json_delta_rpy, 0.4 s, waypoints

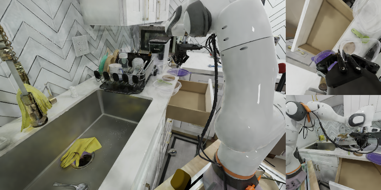R 594 -347 97, 3 1 -100, 39 92 2, 12. Camera -62 405 425, 72 -48 -51, -55 -83 0

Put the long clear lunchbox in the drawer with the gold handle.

{"arm": {"position": {"x": -4.0, "y": -3.5, "z": 6.8}, "rotation": {"roll": -0.3, "pitch": 1.9, "yaw": 0.0}, "grip": 0.00}}
